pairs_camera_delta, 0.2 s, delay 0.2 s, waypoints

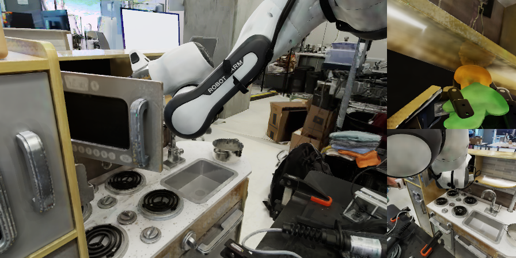R -274 -42 650, -88 36 31, -7 54 -84, 34. Camera 476, 4 -93 -36

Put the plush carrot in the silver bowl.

position x=+66 y=-26 z=-19 rotation rx=-4.6 ry=+7.2 rz=-2.6 grip=-34
